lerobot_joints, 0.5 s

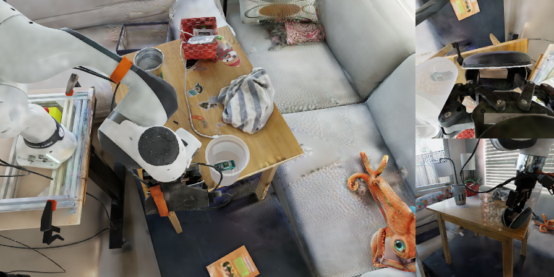R joints 7 4 -39 -119 12 115 -131, 464 -247 50, -2 18 -98, -100 -6 1, 88. Camera 539 -530 838, 3 45 -89, 100 -8 0
{"j1.pos": 7.2, "j2.pos": 3.7, "j3.pos": -39.3, "j4.pos": -118.9, "j5.pos": 11.7, "j6.pos": 115.1, "j7.pos": -130.7, "grip.pos": 100}

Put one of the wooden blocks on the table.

{"j1.pos": 7.5, "j2.pos": 4.8, "j3.pos": -38.6, "j4.pos": -122.5, "j5.pos": 12.8, "j6.pos": 120.7, "j7.pos": -130.7, "grip.pos": 100}
